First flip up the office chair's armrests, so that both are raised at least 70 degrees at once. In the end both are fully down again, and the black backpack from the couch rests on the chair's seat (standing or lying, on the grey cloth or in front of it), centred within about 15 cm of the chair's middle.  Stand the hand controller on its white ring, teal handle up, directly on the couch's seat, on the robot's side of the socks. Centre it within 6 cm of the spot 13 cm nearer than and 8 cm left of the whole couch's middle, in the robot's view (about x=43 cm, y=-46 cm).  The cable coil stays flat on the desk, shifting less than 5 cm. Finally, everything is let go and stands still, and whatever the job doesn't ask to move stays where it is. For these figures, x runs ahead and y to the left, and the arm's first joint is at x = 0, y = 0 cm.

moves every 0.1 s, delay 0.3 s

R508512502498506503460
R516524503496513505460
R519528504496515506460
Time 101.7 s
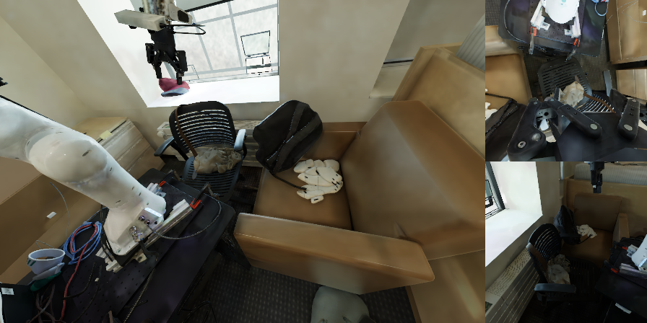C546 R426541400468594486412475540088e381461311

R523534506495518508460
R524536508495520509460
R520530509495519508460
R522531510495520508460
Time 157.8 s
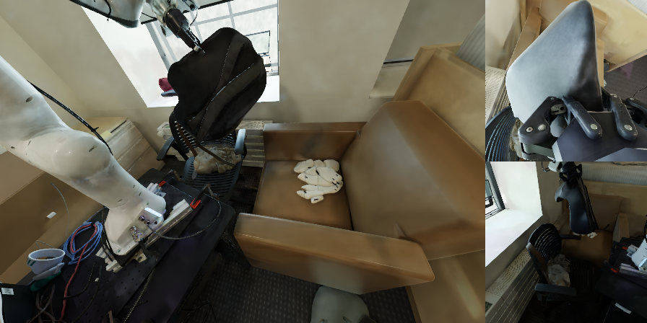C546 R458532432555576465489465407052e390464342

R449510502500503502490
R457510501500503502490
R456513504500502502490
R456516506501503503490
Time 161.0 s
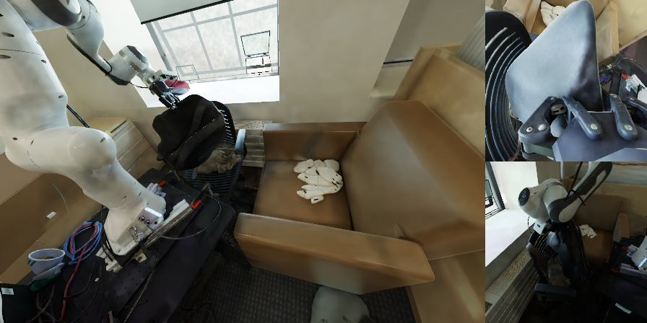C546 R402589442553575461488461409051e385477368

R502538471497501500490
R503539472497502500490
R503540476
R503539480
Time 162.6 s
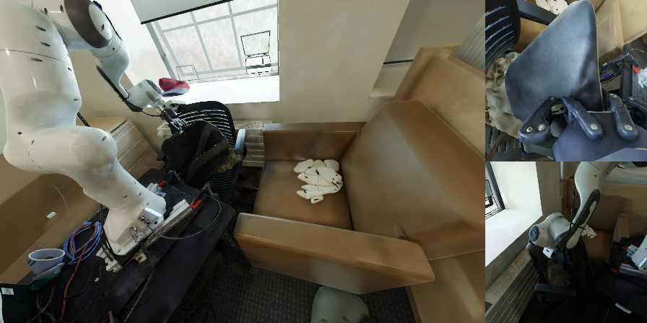C546 R399620433555570455488453412051e385489381

R490506495497503496490
R491506494498502496490
R494505493498502497490
R496504492499502497490
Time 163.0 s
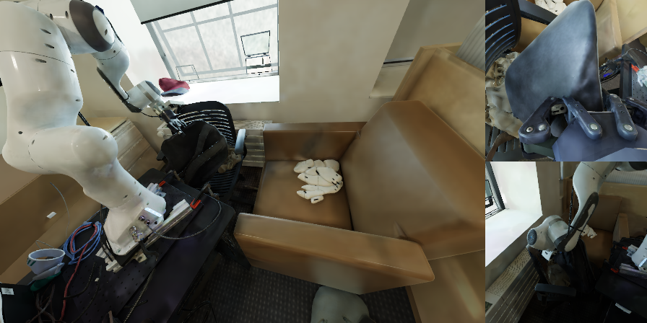C546 R397621434557568454487453413051e384491383

R498504491499503498490
R499503491499503498490
R499503490499503498490
R499503491499502498490
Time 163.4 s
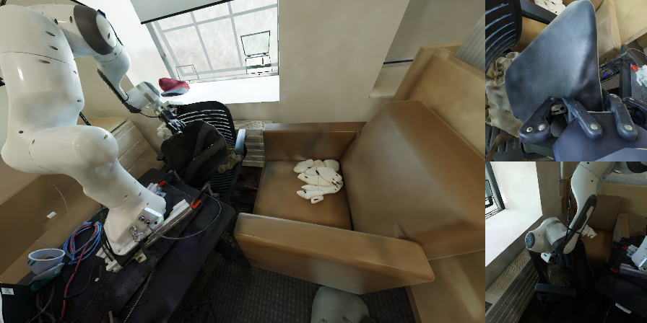C546 R395622435558567454486452413051e383493385

R498504491
R498504492
R498504492
R499504493
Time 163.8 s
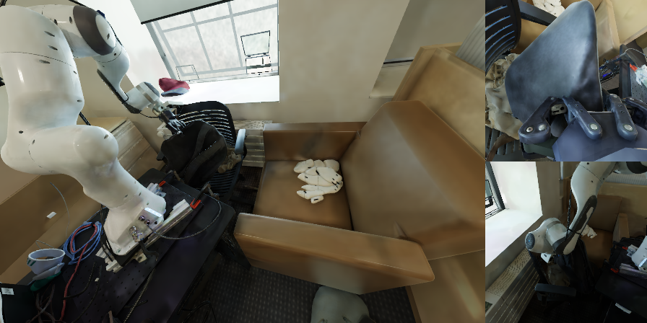C546 R395621435559566453485452413051e382493385

R499505493
R499505493
R498505493
R498505494
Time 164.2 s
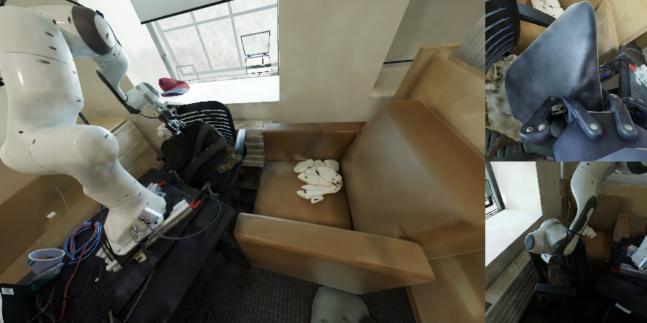C546 R395621434559565453483453413051e381493385

R498505494
R498505494
R498505494
R498505494
R498505494499501502536
R498505494499501502536
R498505494499501502536
R499504497500500502530
R499501502501499501522
R499499504501499501513
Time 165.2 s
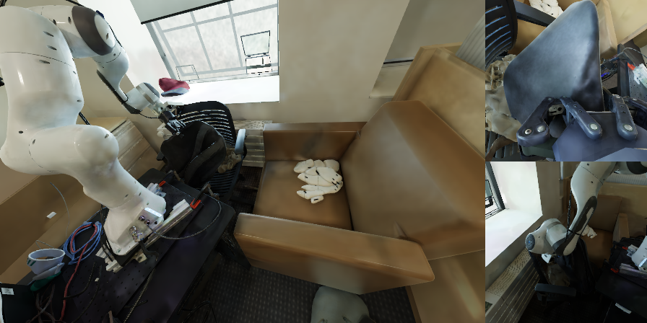C546 R395622433559565451482452414062e382493385

R499499506502499501505
R499498506
R499498506
R499498505
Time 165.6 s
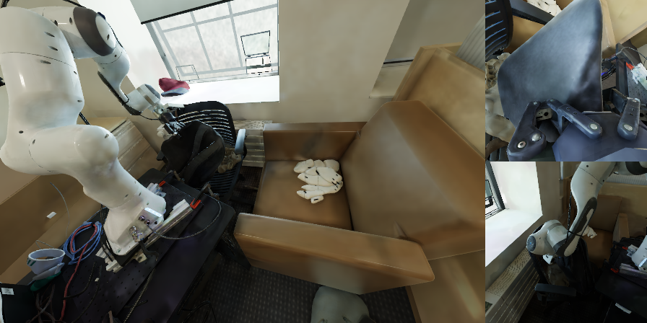C546 R395623431558564450482450415088e382494385

R500497504
R500497503
R500498502
hold
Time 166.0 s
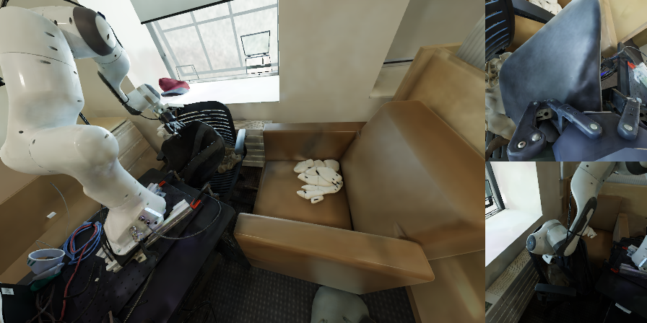C546 R395623432558565451483451414088e382494385

hold
hold
hold
hold
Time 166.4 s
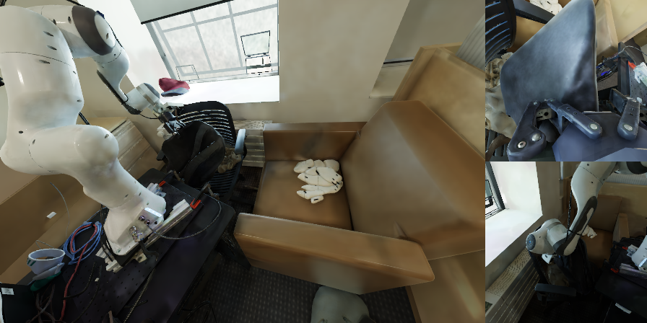C546 R395622433558566452483452414088e382493385

R499488500
R496477500
R493465498
R491457494
R487452483503500500500
R483450472506501500500
R481450461509502500500
R481450455512502499500
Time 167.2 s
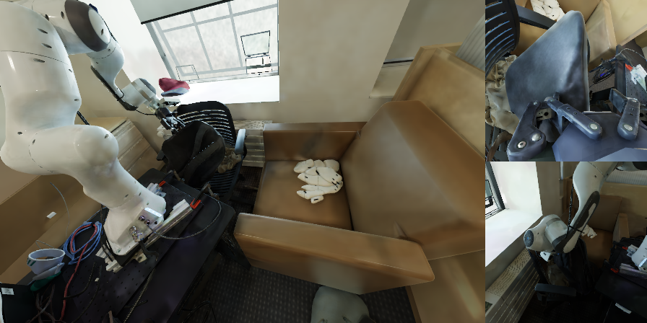C546 R393615434559566454484454413088e381489381

R486465463510503499500
R493480472507503500500
R497493482504504500500
R499502488503504501500
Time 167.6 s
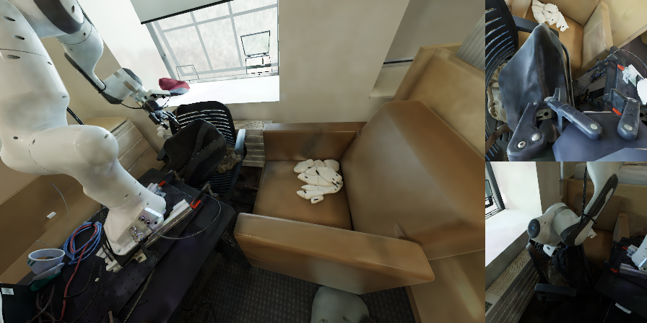C546 R388603429560569458485458410088e380479371

R497506492502504501500
R497505494502504501500
R497502495501503501500
R498500498
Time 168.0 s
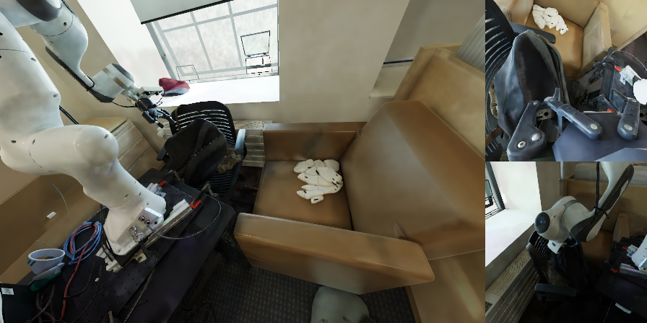C546 R387596424561570462485463408088e379473363

hold
hold
hold
hold
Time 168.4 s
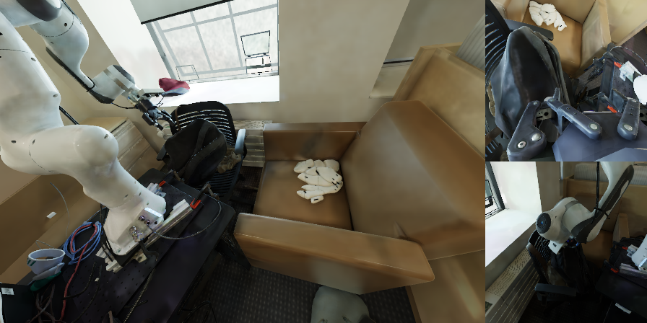C546 R386598422559571461483464408088e379473363

hold
hold
hold
R486496505501501500464
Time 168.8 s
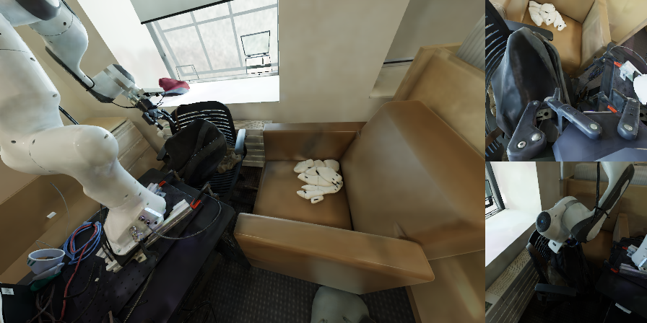C546 R387597422559571461483464408088e379473362

R473492509502502500464
R461487514503502499466
R466487514502502499475
R464486514501503498484
R462486515501504498493
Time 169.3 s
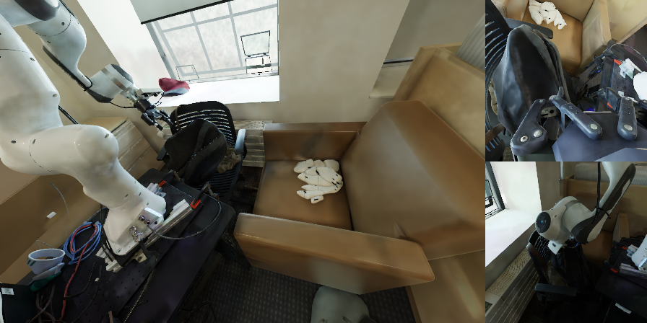C546 R383597423558572462482466408072e378473362

R458487517501504498500
R465491514500504498500
R463492514500504498500
R461492514500504498500
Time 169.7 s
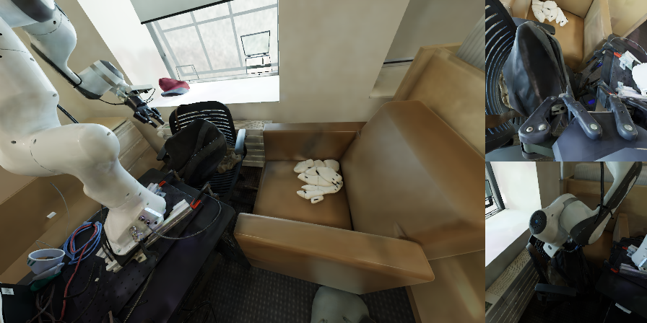C546 R374593426558574465482469407051e375473362

R456491516500505498500
R464493514499504498500
R462495509500505498500
R459496505500505499500
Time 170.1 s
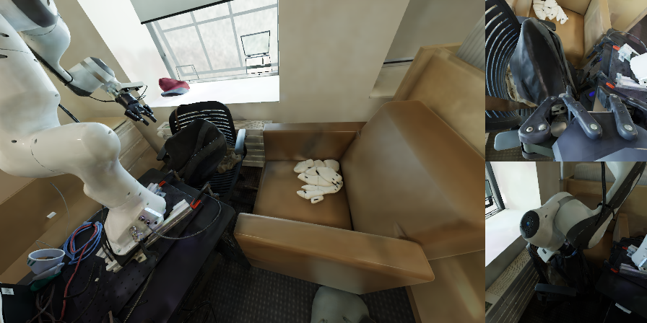C546 R361589429557575466479473406051e372475364

R454496503501506499500
R462497502500505498500
R463500495500505498500
R462503489501505498500
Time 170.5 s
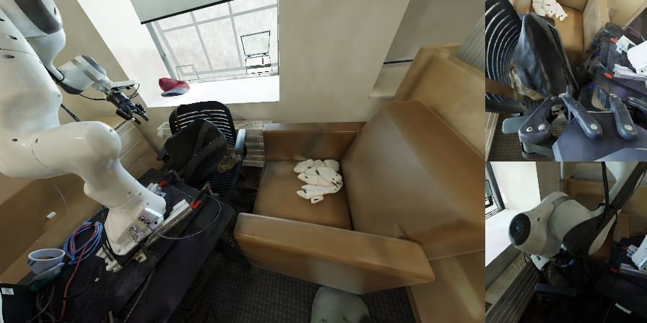C546 R352587431557575467477476406051e369477366

R459506483501506498500
R468504486501505498500
R471507481501505498500
R473509477501505498500
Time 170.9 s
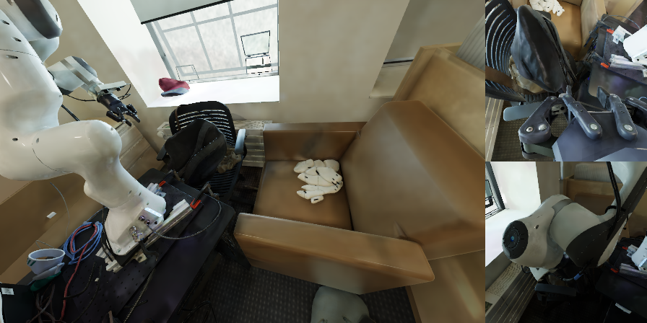C546 R340586429556577468474479406051e366478367

R472513470502505498500
R479512475501504498500
R480514472502503499500
R482516469502504499500
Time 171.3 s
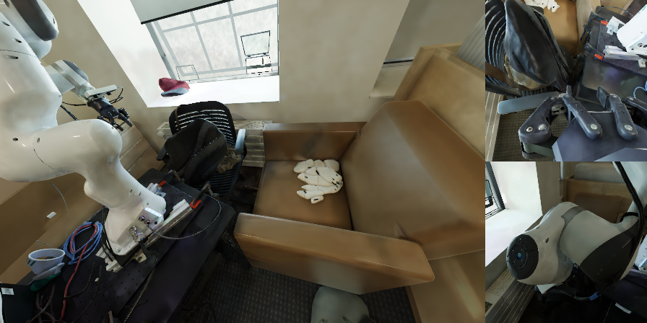C546 R329588422555577468470482406051e362479366

R482517463503504499500
R487513470503503499500
R487511468503503499500
R486510466504503499500
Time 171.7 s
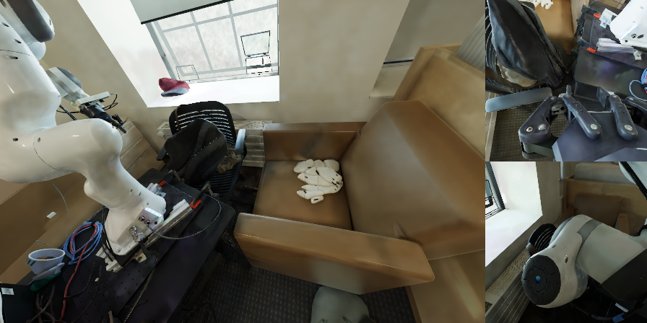C546 R322592413555577467467484407051e360478365

R484512461504503499500
R488509468503502499500
R488509466504502499500
R488509465504503499500
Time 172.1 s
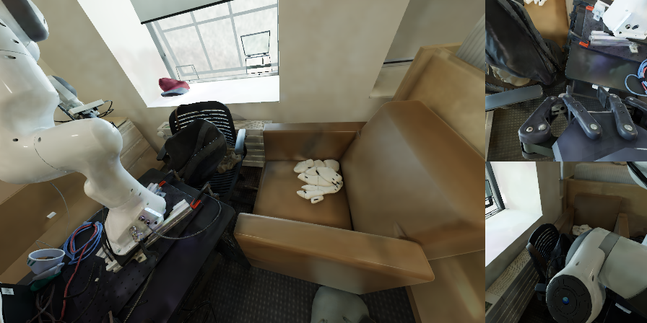C546 R317596403554578468465487407051e359478363

R486510461504504499500
R489507468503503499500
R488507467504502499500
R487507465504503500500
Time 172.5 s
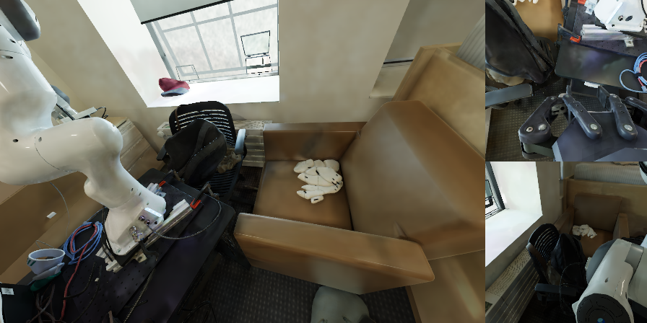C546 R313600394554578469463489408051e357476360

R485508460504503500500
R489506467503502499500
R489505466504502499500
R488505464504503499500
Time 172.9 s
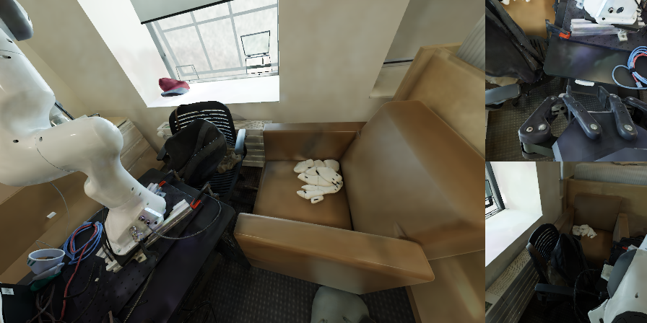C546 R308603382553579470460493409051e356475357

R486506459504503499500
R489504467503502499500
R489503466504502499500
R488502464504503500500
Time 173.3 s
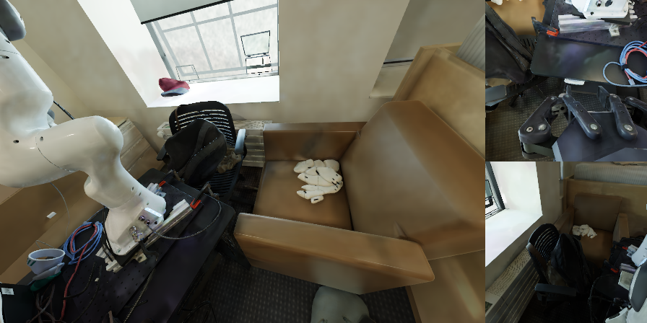C546 R305606373553580471458495409051e354475355

R487503458504503500500
R490501466503502499500
R491500464504502499500
R489500463504503499500
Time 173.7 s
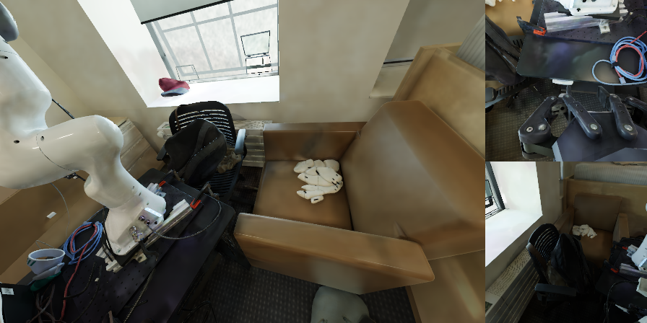C546 R301608360553580472455499411051e352474352

R488500458504503499500
R491499466503502499500
R490498464503502500500
R489498462504503500500
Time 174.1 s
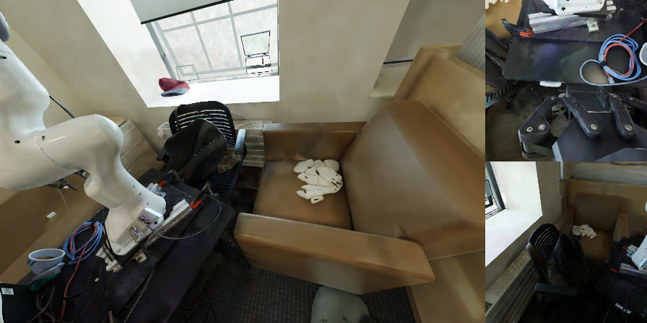C546 R298609349553581474453502412051e350474350

R488498457504503500500
R491498466504502499500
R491498464504502499500
R491498462504502499500
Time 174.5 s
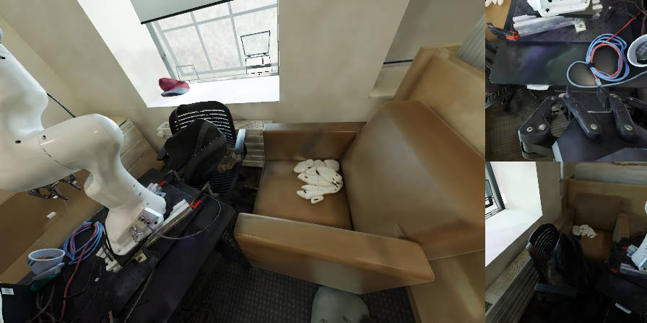C546 R294610338552581475451504413051e348474347

R490499456504503499500
R492499464503502499500
R492499461502502499500
R492500459502503499500
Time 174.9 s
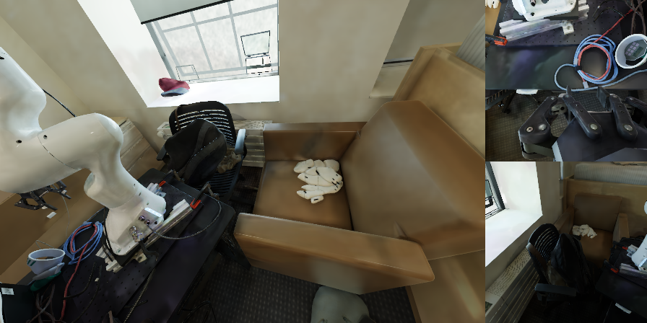C546 R292610327552582477449508414051e346474344

R492500454502503499500
R493501462
R495501460501502499500
R496501457
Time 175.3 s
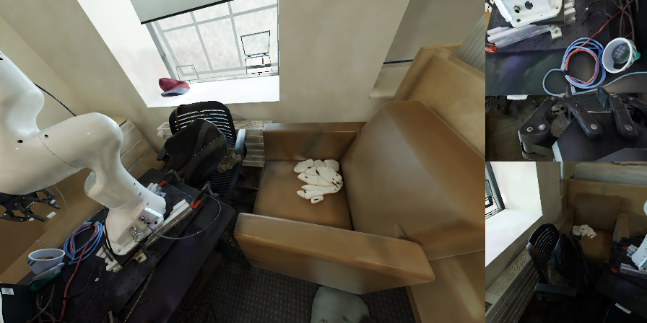C546 R290610317552583479447511416051e345474341

R496501454501502499500
R496500460
R497500463501502499500
R497499468
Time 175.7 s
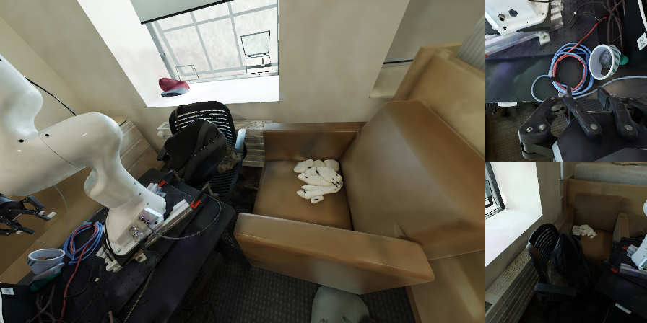C546 R289610304551583480446513417051e342474338

R497499472
R497499475
R497499477499501499500
R496499480
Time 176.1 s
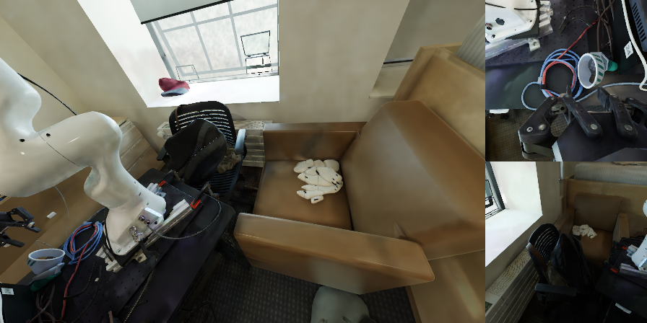C546 R289611295551584481445515418051e341474335

R496499481499501499500
R496499482
R496498483499501499500
R495498483
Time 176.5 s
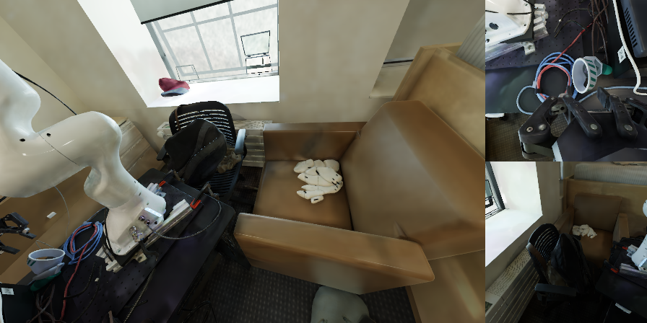C546 R289611289551584481444516419051e340475334

R495498485
R495498488
R495497490
R495497491
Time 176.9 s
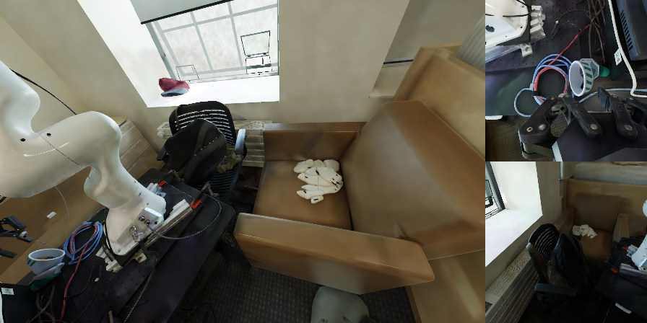C546 R290611287551584482444516419051e339475333

R495497491
R495498493
R497498496
R499498499
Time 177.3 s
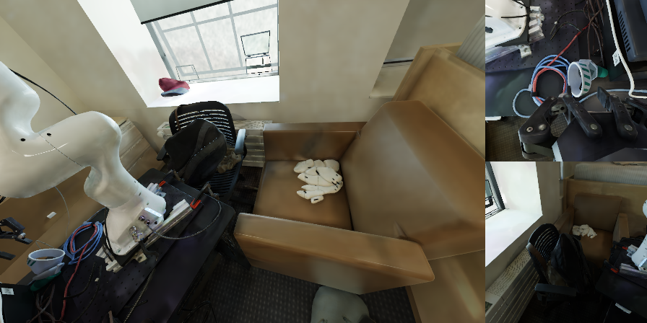C546 R289611285551584482444516419051e339475333

R501498501
R502498502
R502498503
R501499502
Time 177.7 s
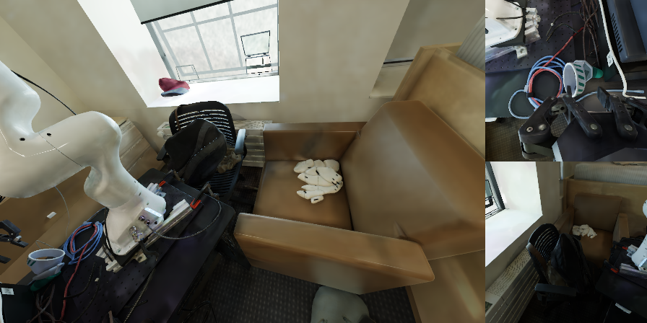C546 R288611283551584480443515419051e338476334

R501500502
hold
hold
hold
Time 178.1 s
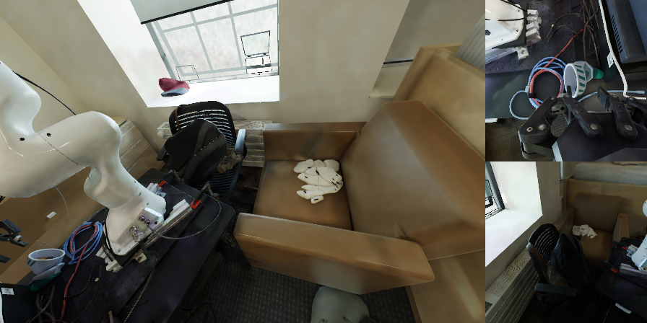C546 R288611283552583479443515419051e338476335

hold
R503509500
R506516499
R507518498
R508522497
R507522497
R506521497
R504517499
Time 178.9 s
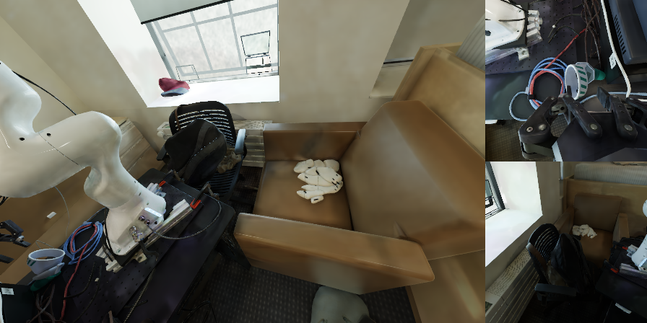C546 R290612283553582480444516419051e337477335

R503516500
R503516500
R504516500
R505517500
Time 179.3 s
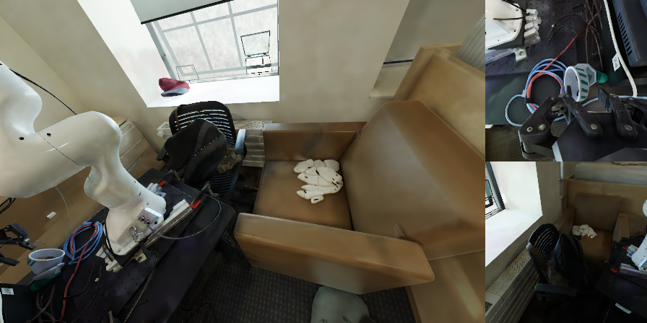C546 R292615282553582479444516419051e335479336

R504516500
R502514500
R501511501
R500510502
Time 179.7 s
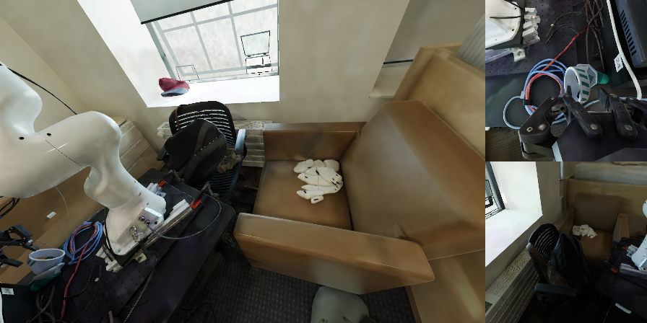C546 R293618282553582479444516419051e334479336

R499509502
R499509502
R500507501
R501505501
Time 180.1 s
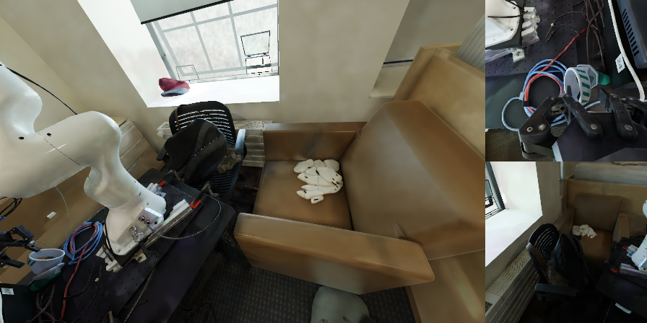C546 R294619281553582479444516419051e334480336

R501502501
hold
hold
hold
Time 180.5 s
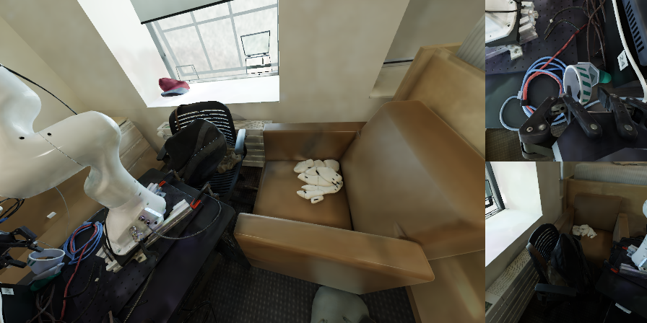C546 R294621281552583480444516419051e333480336

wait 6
R499499501501500500460
R500499501501500500460
R500499500501500500460
R500499500500500499460
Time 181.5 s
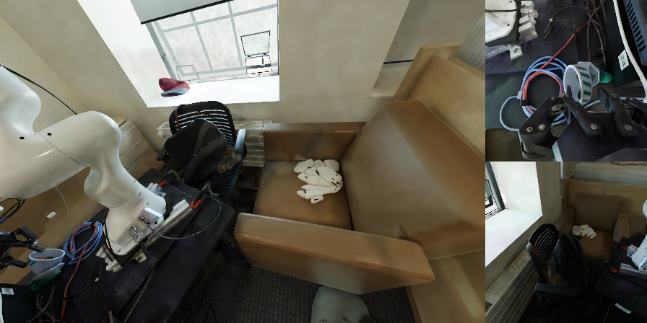C546 R294621282552583480444516419050e333480336

R500499500500500499469
R501499499500500499476
R501499499500500499476
R501499499500500499476
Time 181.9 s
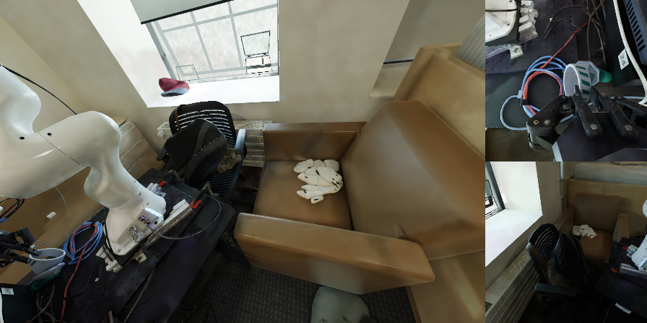C546 R293621282551584480443516419024e334480336

R501499499
R501499500
R501499499
R500500499
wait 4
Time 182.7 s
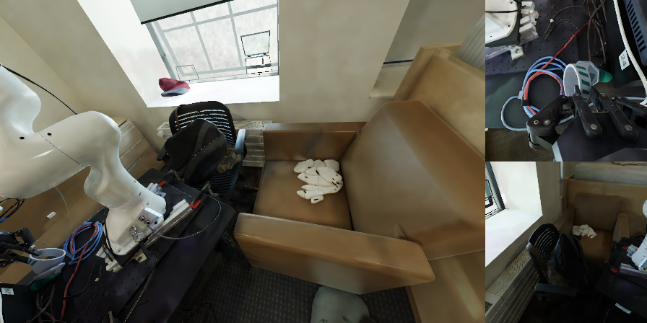C546 R294621282552583481444516419024e333480335

hold
hold
hold
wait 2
R502499502499508500490
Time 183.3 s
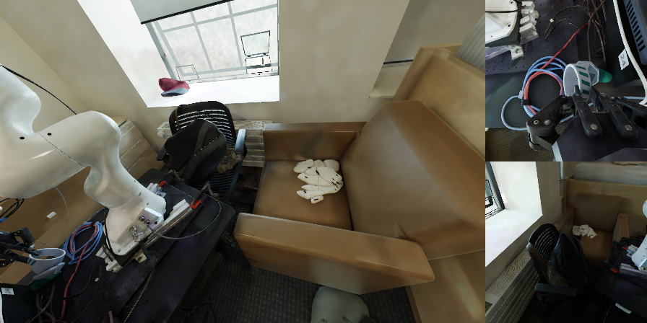C546 R294621282552583481444517419024e333480335

R503498505499515500490
R505497507499522500490
R507497510500526501490
R509497511500528502490
R511497510501528503490
R512497510502528503490
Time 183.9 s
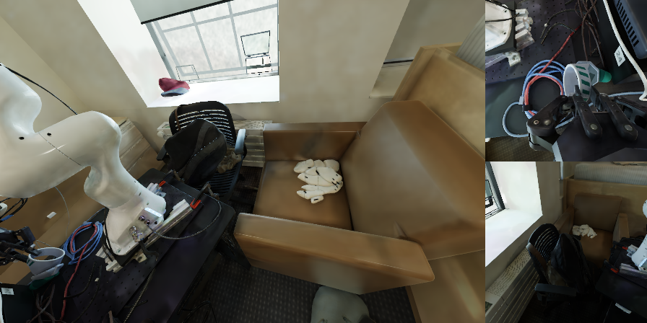C546 R293621282551582474434517427024e335479337

R513497510503527503490
R514497510504527503490
R514498511504527502490
R514498512504528502490
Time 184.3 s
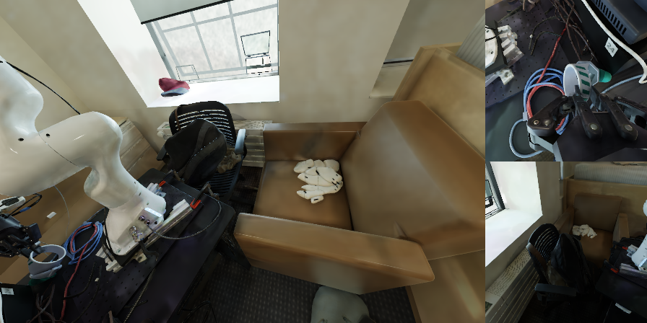C546 R294621284542581459417517447024e340476338

R514499513505528502490
R515501514505528502490
R515503515505527502490
R516505516505526502490
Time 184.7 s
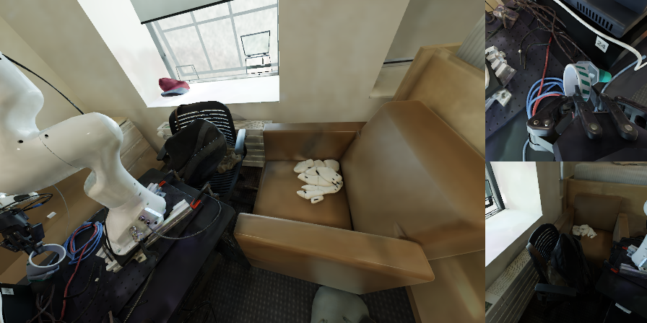C546 R296620285530581449406517471024e346472337

R516506517505525502490
R514506517506517502490
R512505517506510502490
R509504516506504503490
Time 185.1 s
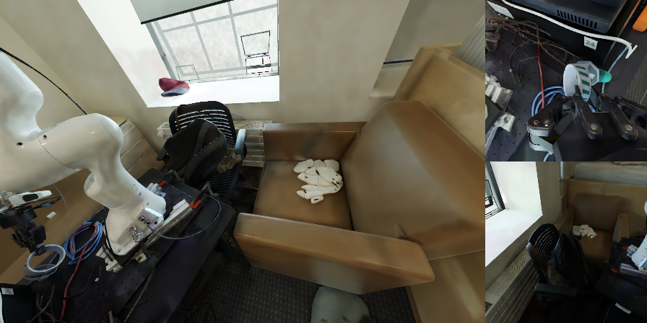C546 R298620285516580442402519499024e351469334

R507503515505502503490
R506503514505501503490
R506504514504501503490
R506503512504500502490
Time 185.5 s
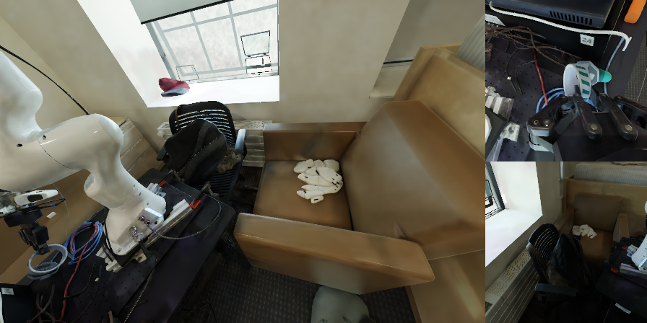C546 R300620285510581442402519510024e353467331

R505503510503500501490
R503502507
R502502504
R501502501
